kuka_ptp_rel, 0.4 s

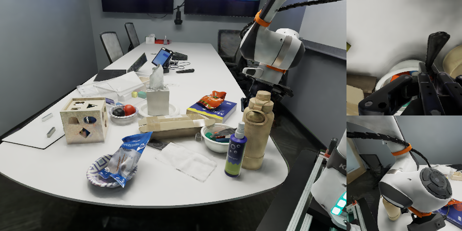R joints 8 1 -36 -158 42 151 -131, 336 -148 97, 12 28 -95, -89 45 2, 8. Camera 71 567 467, 60 -66 -44, -73 -68 3

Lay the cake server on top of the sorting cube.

PTP_REL {A1 -6.32, A2 -12.74, A3 6.54, A4 1.31, A5 -17.03, A6 -9.47, A7 18.55}
GRIP(0.0)
